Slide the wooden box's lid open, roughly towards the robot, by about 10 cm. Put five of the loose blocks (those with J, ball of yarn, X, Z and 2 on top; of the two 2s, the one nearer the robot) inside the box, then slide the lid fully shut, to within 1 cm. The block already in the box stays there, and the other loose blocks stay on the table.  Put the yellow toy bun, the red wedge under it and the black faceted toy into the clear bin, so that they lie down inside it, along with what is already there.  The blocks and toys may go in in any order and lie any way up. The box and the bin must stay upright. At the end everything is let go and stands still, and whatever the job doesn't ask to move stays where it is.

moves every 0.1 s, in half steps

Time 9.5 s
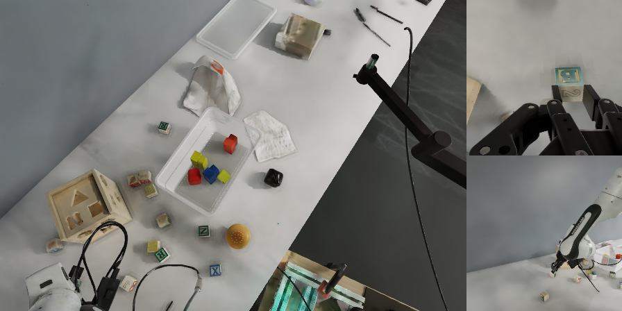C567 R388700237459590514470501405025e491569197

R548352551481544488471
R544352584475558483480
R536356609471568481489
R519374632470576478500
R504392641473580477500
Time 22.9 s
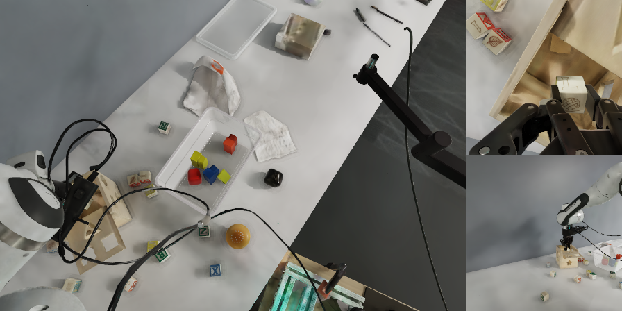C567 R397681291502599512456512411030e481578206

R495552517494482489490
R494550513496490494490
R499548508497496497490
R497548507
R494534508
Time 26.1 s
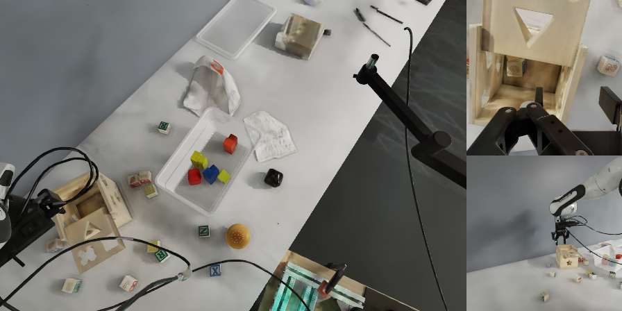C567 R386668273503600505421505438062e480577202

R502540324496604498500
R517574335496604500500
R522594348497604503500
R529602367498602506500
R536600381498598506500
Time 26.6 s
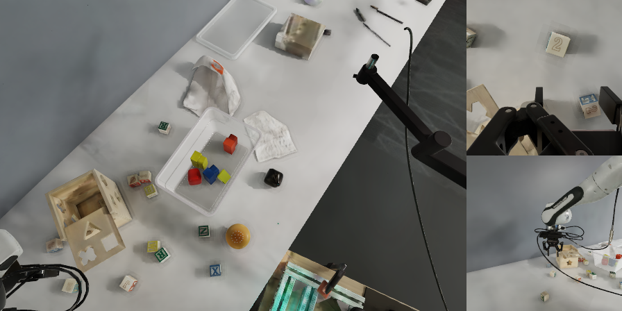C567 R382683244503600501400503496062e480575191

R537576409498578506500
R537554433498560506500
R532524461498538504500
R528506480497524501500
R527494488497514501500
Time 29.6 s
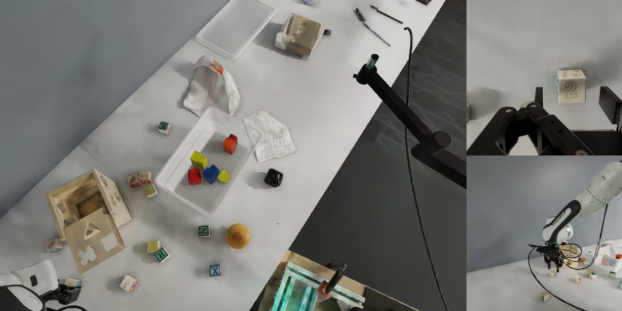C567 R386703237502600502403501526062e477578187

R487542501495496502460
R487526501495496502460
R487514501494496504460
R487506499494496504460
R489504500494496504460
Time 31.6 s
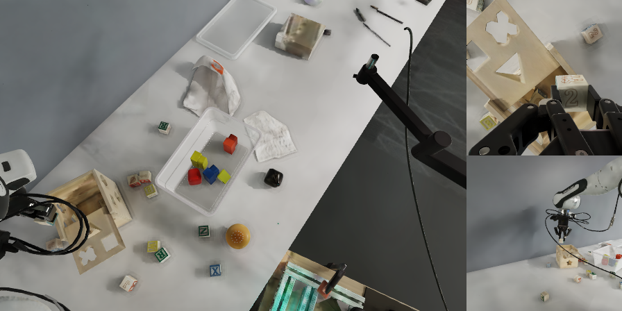C567 R390660280498600490401500515031e480578207

R538592595483486488490
R528614560483486488490
R514608523485488489490
R504590500487490490490
R499570487488492493490
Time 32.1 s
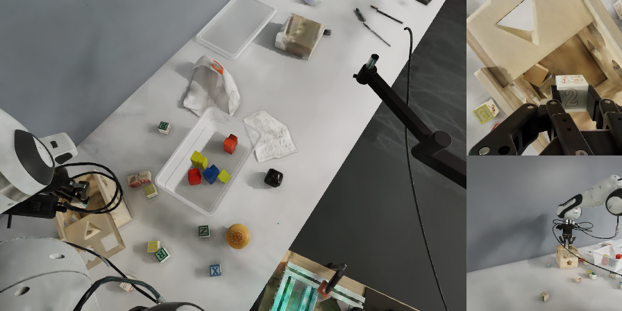C567 R396680291504598482401506509031e474589217

R499556482490492493490
R503550484493494497490
R505548485494496498490
R504546486
R504546486
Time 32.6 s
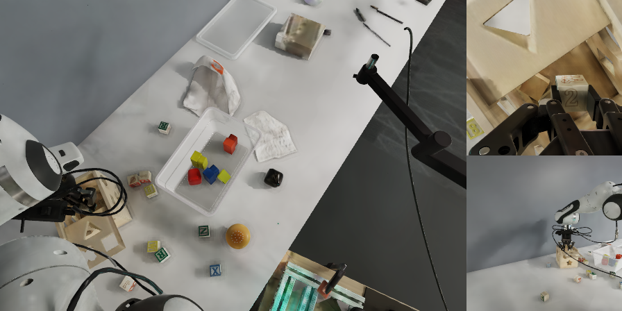C567 R396689288507598479401509505031e471593218

R504534491
R505520493
R504508495
R502502494
R502500494
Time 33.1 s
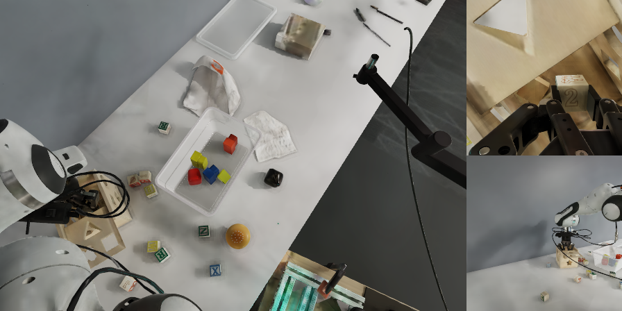C567 R396693288507598479401509505031e471594218

R504500495
R504500495
R504498495
R502496494
R502494494
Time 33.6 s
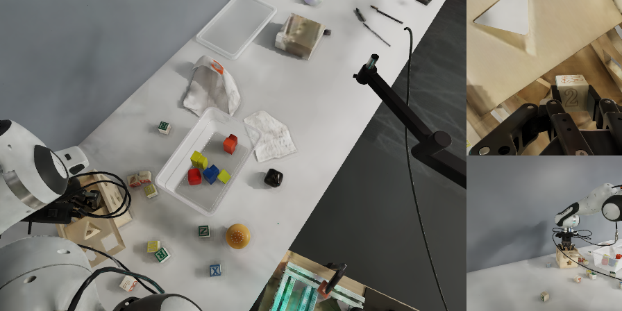C567 R396693288507597479400508505031e471594218

R502494496
R500494496
R500496496
hold
hold
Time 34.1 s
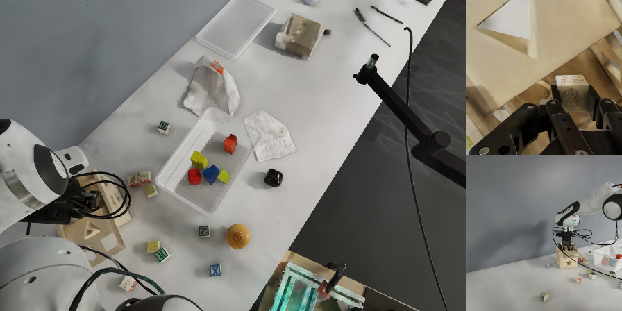C567 R396692287506597478400508505031e471593218

hold
hold
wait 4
R501500503500502500514
R501500503500502500510
R501500503500502500510
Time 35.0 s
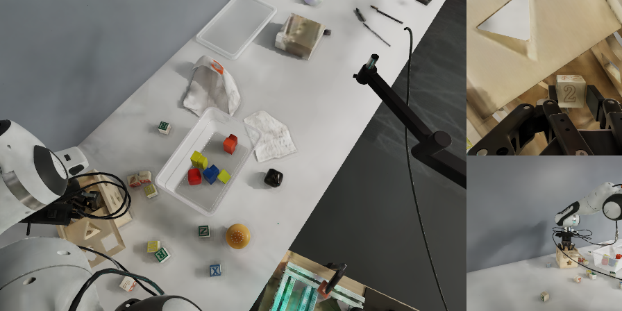C567 R396693287506597478400508505039e471593218

hold
R499484506
R500466511
R498438514
R497414518
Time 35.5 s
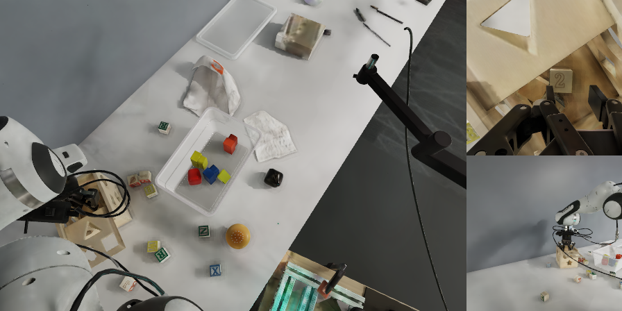C567 R396689288505598479400506506041e472592218

R504396506503488499521
R514386497507476499521
R545390452512458498519
R571396406515444500510
R595424360513436501500
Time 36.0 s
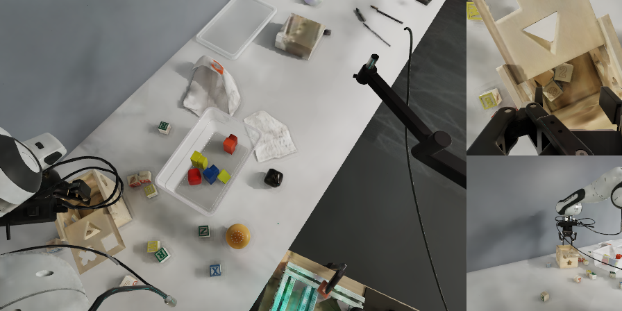C567 R399669285508599488401506487062e480581212

R610450332511432505500
R620488319508430508500
R628518315505428509500
R624560323501424509500
R613588335500420511500
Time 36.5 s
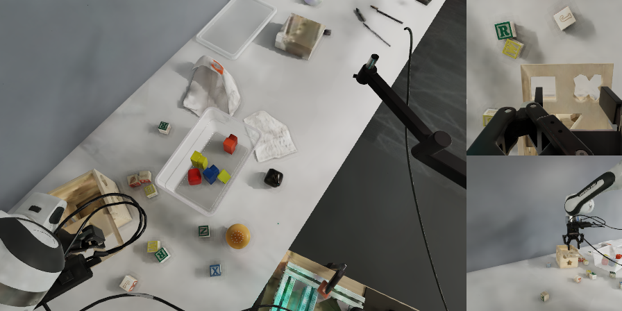C567 R416670255509600498416506446062e506562200

R583610368499418513500
R559622399500418515500
R532602440501434513500
R515576471502448510500
R500536496501468507500
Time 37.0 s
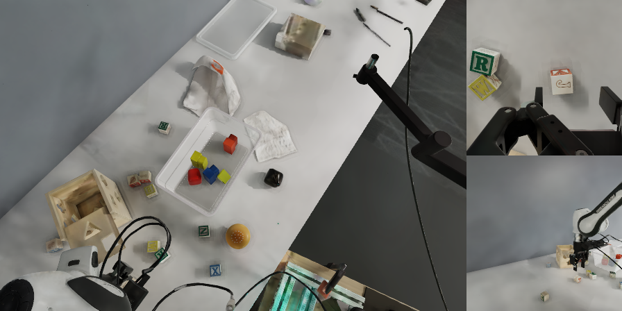C567 R427691236503600499446500416062e516559199

R490510509502482505500
R485496515503492503500
R483494514
R485492515
R485494515
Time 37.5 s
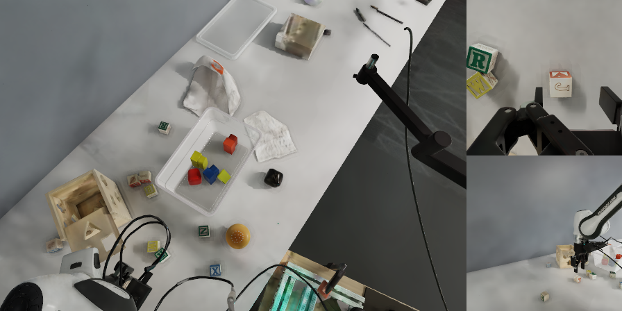C567 R427692236501600499450500413062e516559199

R487494514
R490494513
R493496512
R496500509
R499502508
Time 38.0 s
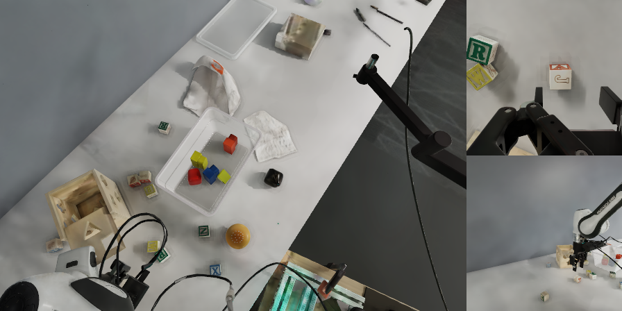C567 R425691237500600500451500413062e516559199

R502504505
R503504503
hold
hold
R503498497
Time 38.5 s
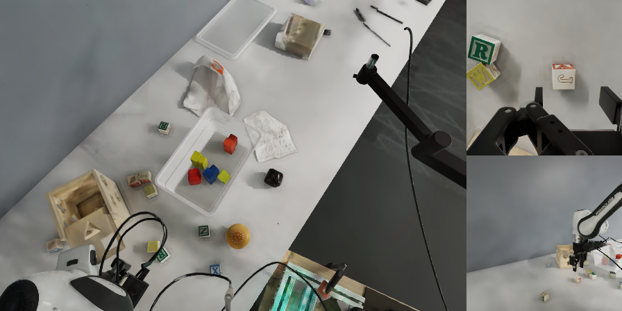C567 R425691238501600500450501413062e515559199

R502496496
R503496497
R503496497
R502498496
R502498496
hold
R499518502500498500500
R496538505500496500500
R495562507500494500500
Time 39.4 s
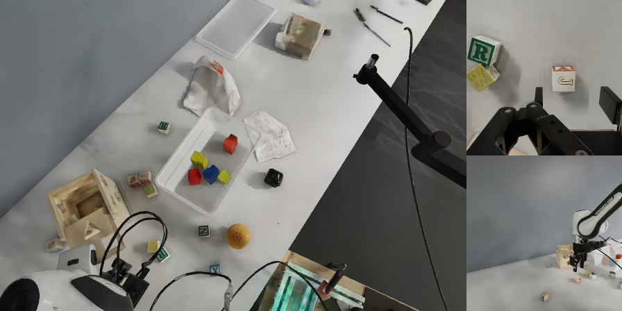C567 R426693238502600499452500413062e513560199

R492582509
R492586509
R492584508
R493562506503498503460
R491542505503498503460
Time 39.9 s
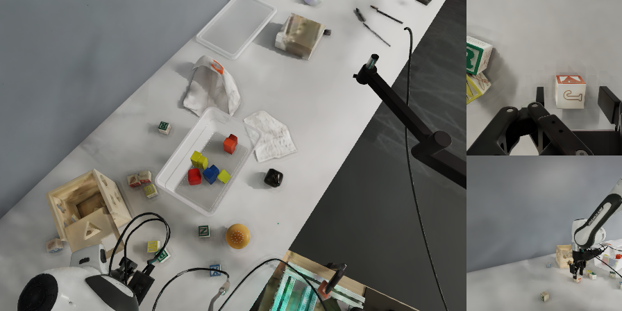C567 R426704238503600499453500412055e504562198

R491524505502500505460
R491512505502500505460
R491508505502500505460
R491508505502500505468
R492490503502500505471
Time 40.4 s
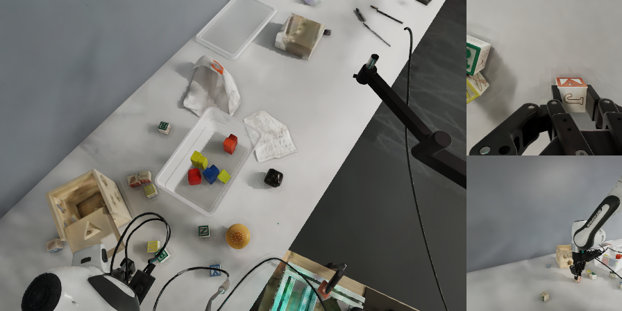C567 R425706239502600499454500411030e503563198

R495474502501500503471
R497428501503500503471
R499384502504498506490
R503338503503500508490
R507308505504500511490
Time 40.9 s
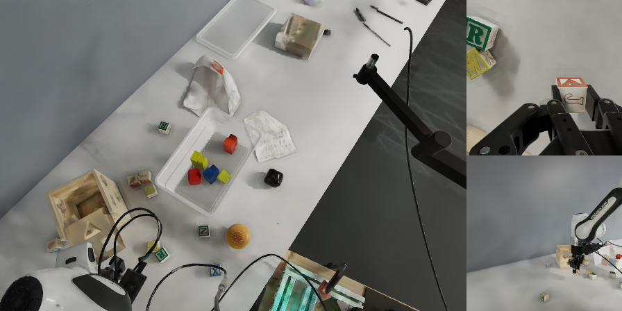C567 R422692240498600501456501410030e511560198

R501302529504500511490
R496310549506500511490
R479346585507500509490
R462380614509500508490
R444424639509496504490
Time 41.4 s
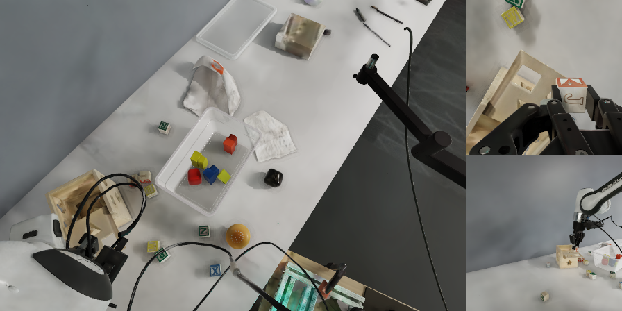C567 R417660253487599505457499410030e526558200

R432454653510496502490
R416496660508496501490
R405528664509496499490
R404572646509496499490
R406604632511496500490
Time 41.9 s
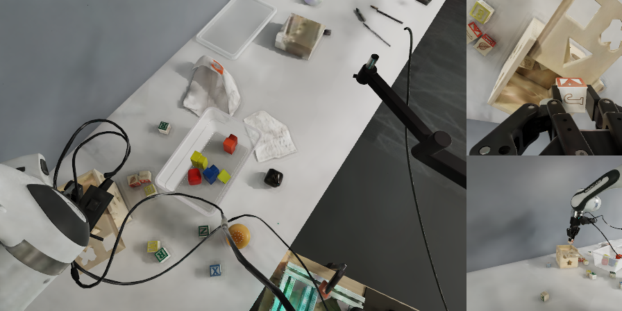C567 R404659279482598507459499409030e508562203

R422618599511496500490
R435618574509496499490
R451598548507496499490
R459578535506496501490
R467562525506498502490
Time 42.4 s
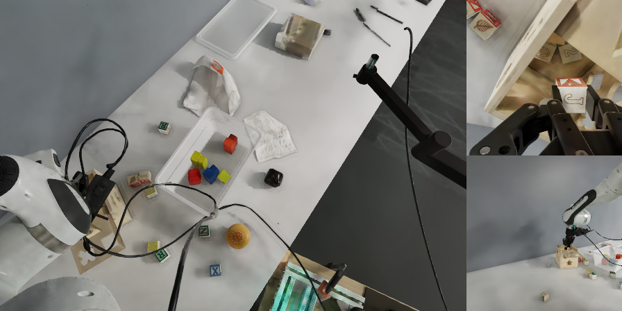C567 R396679290482598510461502408030e489572208

R472556520
R477556518
R478556516
R480554515
R481550514
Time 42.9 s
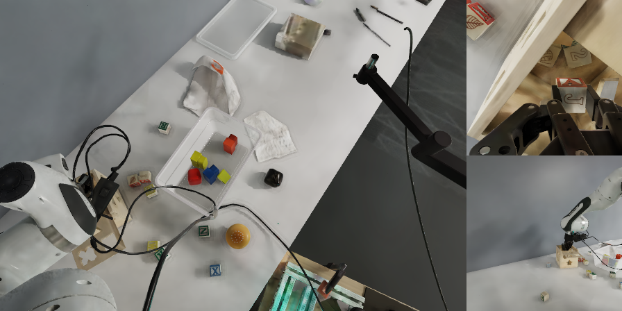C567 R393690292481598511461503408030e483577210

R482534512
R484518511
R488506508
R489500506
R491498505
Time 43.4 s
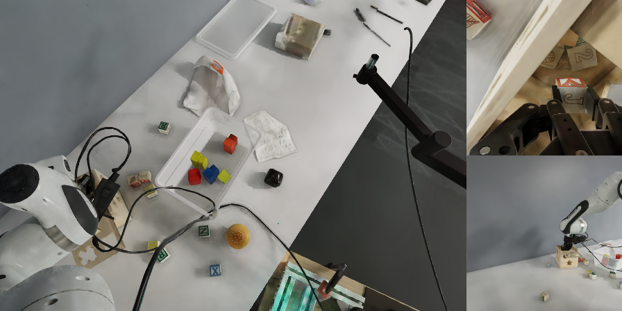C567 R392693293481598511461503408030e481579211

R492500503
R495504502
R497504503
R499504502
hold
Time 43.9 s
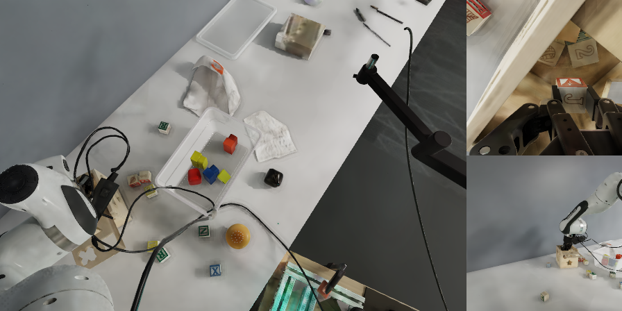C567 R391693293481597512462503408030e481579211

hold
hold
hold
R501498498500500500514
R501498498500500500510
R501498498500500500510
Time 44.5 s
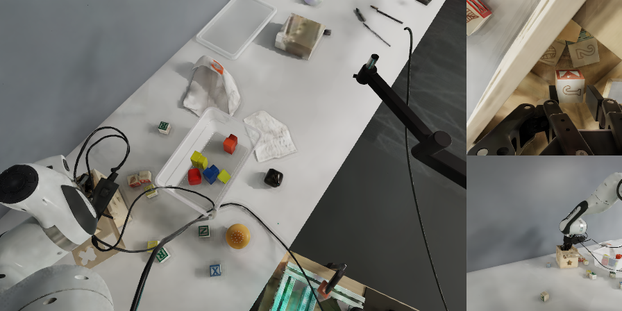C567 R391693293481597512462504408038e480579211

hold
R504482495
R509464495
R515436491
R523412486
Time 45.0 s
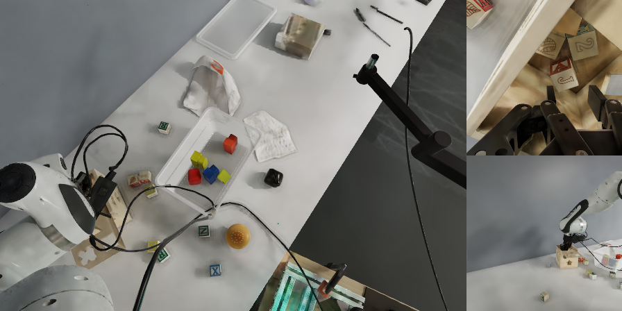C567 R390689294479597513462504408040e482578210

R539388475496508498522
R553376464492516499522
R592384433487532499520
R628398405481544498511
R665442380475554498500
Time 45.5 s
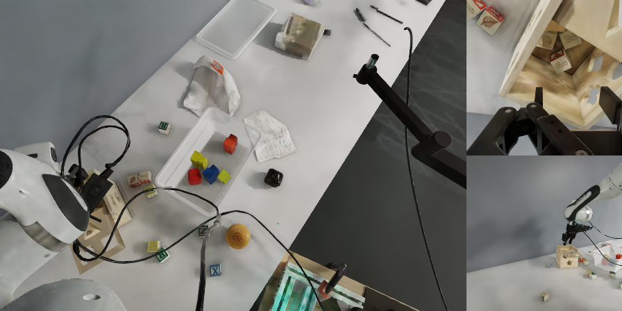C567 R398669290479597513449500414062e496568206

R688478363468558497500
R701516362465560496500
R706538367464562493500
R704550377461564490500
R701554387460564487500
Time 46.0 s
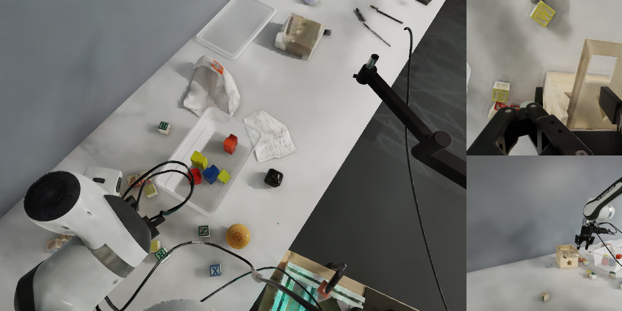C567 R430672272484599500421488440062e522559202

R700556399461564483500
R698556409463562480500
R697556413465560476500
R693554416465556474500
R684552418471550472500
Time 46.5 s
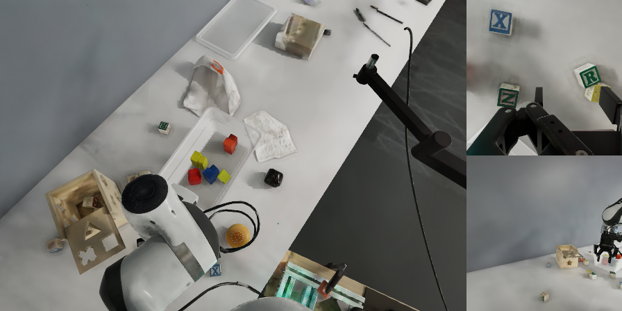C567 R464684260494598482404490476062e539558199

R673550418475546472500
R636538428482534477500
R601528437487524484500
R562512453493514491500
R537502466496508494500
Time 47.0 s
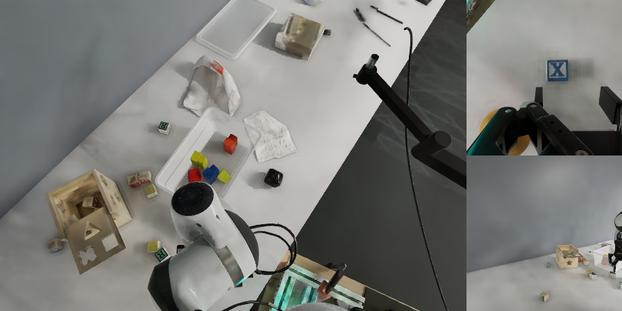C567 R483692252501596473400498492062e546558196

R524496475496506494500
R518494479498506495500
R519496480498506495500
R519496482498504495500
R514496482
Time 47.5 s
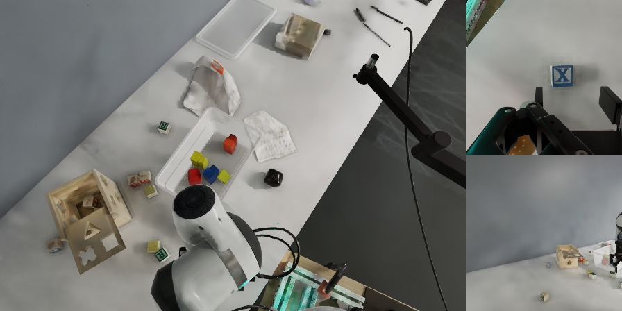C567 R485691251502596473400500494062e548558195

R510496487
R503496493
R500498496
hold
hold
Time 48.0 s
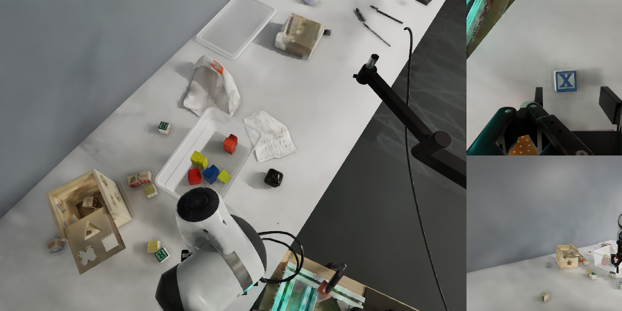C567 R486691249502596472400500495062e550559194

R497502501
R497502503
R497502503
R498502504
R498502504
